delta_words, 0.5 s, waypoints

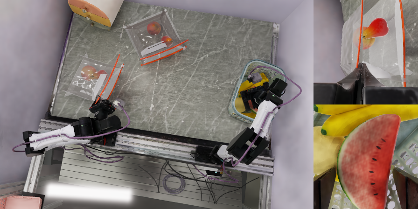R 485 1283 272, -3 93 37, 93 -11 35, 87. L -258 1191 272, 3 36 93, 63 72 -29, 2. Camera 1371, 0 98 20, 100 0 0

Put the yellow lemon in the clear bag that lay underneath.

R down 7 away 1 tipnear 1 cw 1 tipright 1 open 1 L right 0 tipaway 0 close 1
